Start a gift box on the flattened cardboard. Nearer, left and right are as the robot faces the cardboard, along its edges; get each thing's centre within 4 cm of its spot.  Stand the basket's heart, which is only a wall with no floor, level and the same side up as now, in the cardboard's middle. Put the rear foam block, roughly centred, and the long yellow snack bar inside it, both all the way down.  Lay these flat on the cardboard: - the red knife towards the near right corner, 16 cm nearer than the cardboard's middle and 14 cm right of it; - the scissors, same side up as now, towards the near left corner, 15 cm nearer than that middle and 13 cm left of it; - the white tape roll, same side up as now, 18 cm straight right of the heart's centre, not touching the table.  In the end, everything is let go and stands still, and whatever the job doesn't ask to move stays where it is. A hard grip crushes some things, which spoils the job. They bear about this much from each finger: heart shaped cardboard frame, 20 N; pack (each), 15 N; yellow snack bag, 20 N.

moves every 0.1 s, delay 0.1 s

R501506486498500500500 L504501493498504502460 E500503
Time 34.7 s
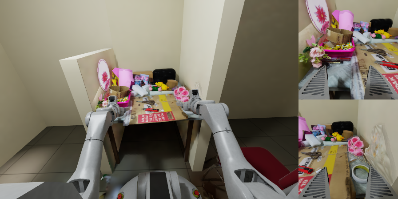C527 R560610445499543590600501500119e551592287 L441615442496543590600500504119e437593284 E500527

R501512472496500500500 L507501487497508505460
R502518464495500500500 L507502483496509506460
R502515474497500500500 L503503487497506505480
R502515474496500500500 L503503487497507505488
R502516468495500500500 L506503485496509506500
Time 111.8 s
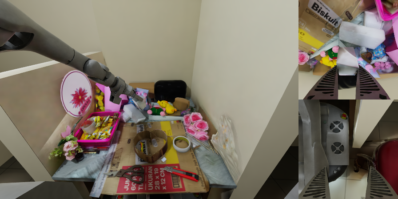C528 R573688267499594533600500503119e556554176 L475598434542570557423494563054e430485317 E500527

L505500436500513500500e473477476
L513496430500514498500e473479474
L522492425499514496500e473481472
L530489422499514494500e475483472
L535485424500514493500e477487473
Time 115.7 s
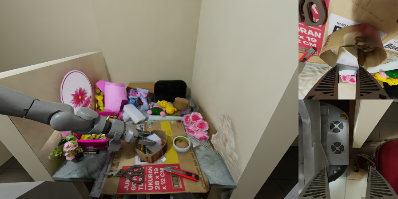C528 R573688267499594533600500503119e556554176 L497623368570563533455503589056e396503303 E500527

L499502500500500500511
hold
hold
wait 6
L496487498
L491474497
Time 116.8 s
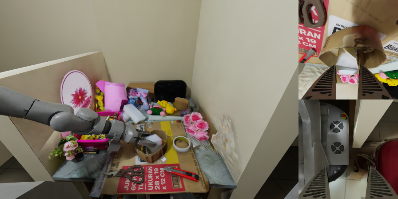C528 R573688267499594533600500503119e556554176 L496623368570563533455503589069e395503302 E500527

L486466499
L484463501
L478461504e476494460
L474459507e476499457
L471460509
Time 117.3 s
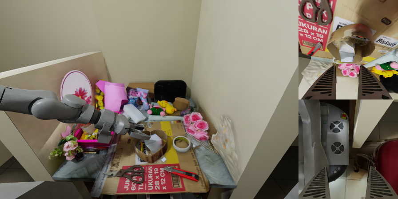C528 R573688267499594533600500503119e556554176 L488608366570564532456504590069e388497288 E500527

L471460509
L481473509
L493487507
L498499501
L499502499
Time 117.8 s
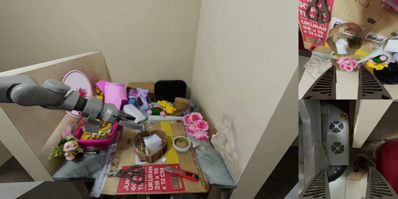C528 R573688267499594533600500503119e556554176 L480596368570563533455503589069e383497276 E500527

L499502499
hold
hold
hold
hold
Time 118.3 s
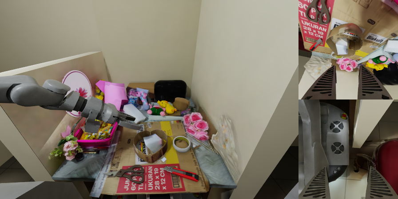C528 R573688267499594533600500503119e556554176 L480596368570563533455503589069e383497276 E500527

hold
hold
hold
hold
hold
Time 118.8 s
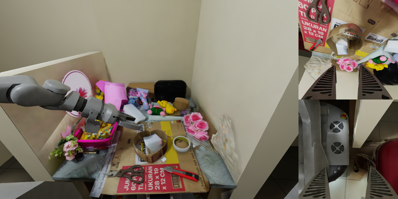C528 R573688267499594533600500503119e556554176 L480596368570563533455503589069e383497276 E500527

hold
hold
hold
hold
hold
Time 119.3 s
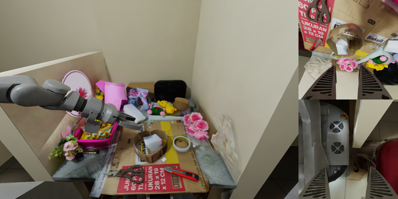C528 R573688267499594533600500503119e556554176 L480596368570563533455503589069e383497276 E500527

done
